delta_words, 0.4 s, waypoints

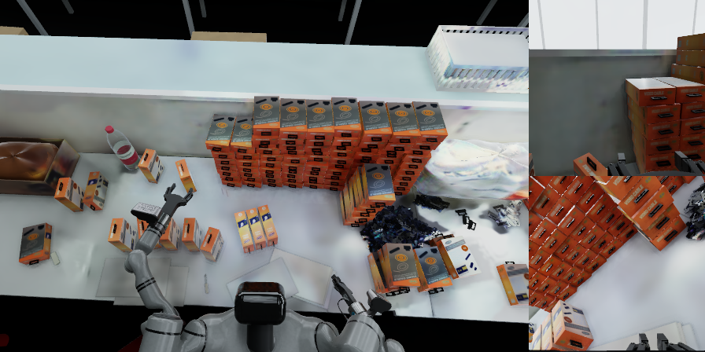R 278 1230 235, -27 55 79, 70 68 -23, 15. L -325 1064 543, 27 26 93, 96 0 -28, 66. Camera 1352, 0 87 49, 100 0 0

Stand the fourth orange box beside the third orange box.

R right 96 up 30 near 63 tipaway 3 cw 19 tipleft 15 open 1
